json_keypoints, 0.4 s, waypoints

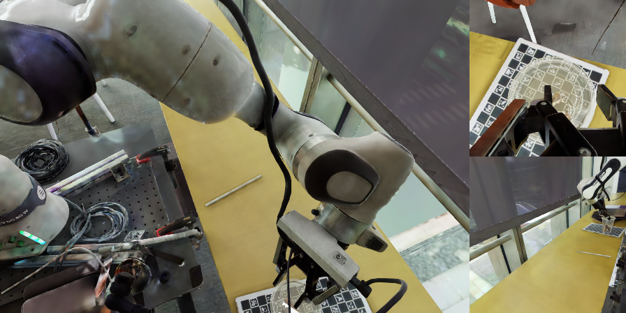R 498 -380 141, -56 -30 -77, -35 93 -11, 53. Camera 356 -457 756, 21 56 -80, 94 -35 0
{"arm": {"points": [565.4, -343.6, 233.0, 510.4, -413.9, 144.9, 485.1, -346.2, 136.8]}}

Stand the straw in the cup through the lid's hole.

{"arm": {"points": [569.3, -306.3, 276.0, 509.9, -372.4, 187.7, 486.6, -304.5, 181.8]}}
